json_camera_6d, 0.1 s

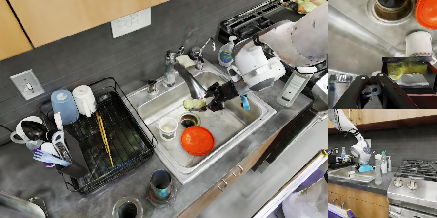R 174 -24 961, -74 40 54, -2 79 -62, 57. Camera 875, 0 -63 -78
{"arm": {"position": [0.174, -0.024, 0.961], "rotation": [0.673, 0.468, 0.573, -0.022, 0.787, -0.616], "gripper": 0.057}}

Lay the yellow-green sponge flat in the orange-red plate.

{"arm": {"position": [0.184, 0.036, 0.941], "rotation": [0.694, 0.302, 0.653, 0.253, 0.747, -0.615], "gripper": 0.017}}
